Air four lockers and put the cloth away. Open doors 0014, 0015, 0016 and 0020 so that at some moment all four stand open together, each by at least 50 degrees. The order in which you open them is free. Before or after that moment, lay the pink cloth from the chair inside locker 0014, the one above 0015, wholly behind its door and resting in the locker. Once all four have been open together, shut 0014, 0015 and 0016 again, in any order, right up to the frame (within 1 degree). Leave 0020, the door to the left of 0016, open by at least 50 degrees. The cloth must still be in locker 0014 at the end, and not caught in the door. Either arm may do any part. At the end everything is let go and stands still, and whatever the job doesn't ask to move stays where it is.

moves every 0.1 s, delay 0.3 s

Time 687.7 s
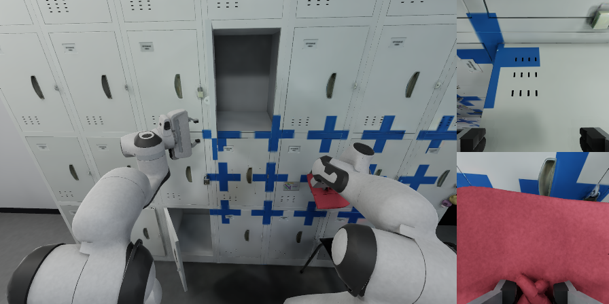C527 R613643438495590543600501510027e575586304 L470576449585500553500400500078e439591304

R466468500506497505490 L500501497
R463463501507497505490 L500501497
R469470499505497505490 L500500498
R468469499506497505490
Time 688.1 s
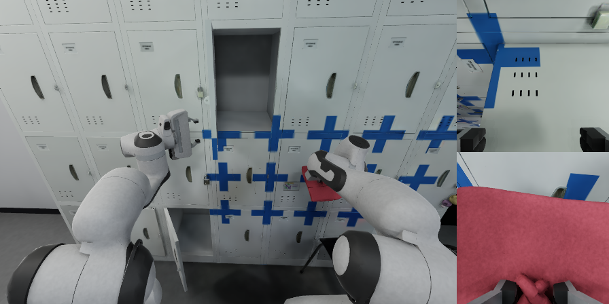C527 R606634440495588548599500511027e574587302 L470576449585500553500400500078e439591304

R468468499506497506490
R465464500507497506490
R470471498505498505490
R469470498506498505490
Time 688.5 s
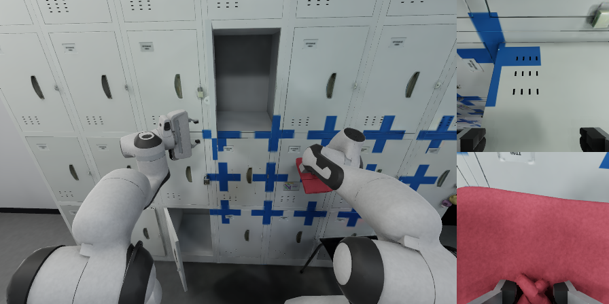C527 R599625443493585553599500514027e574587300 L470577448584501554501400500078e440591304

R468468498506497505490e506504488
R465464500507497505490e507504489
R471470498506497505490
R472469498506497504490
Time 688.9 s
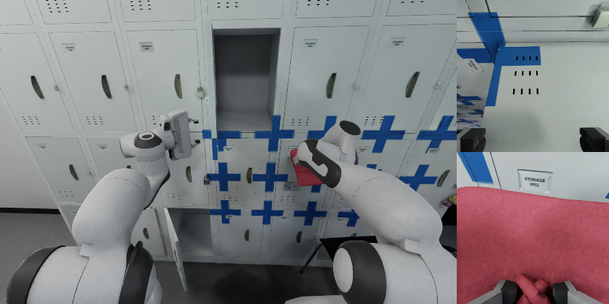C527 R591616445491581558599500515027e574588299 L470577448584501554501400500078e440591304

R471468499507497504490
R468463500508497504490
R473470499507498504490
R472469499507497505490
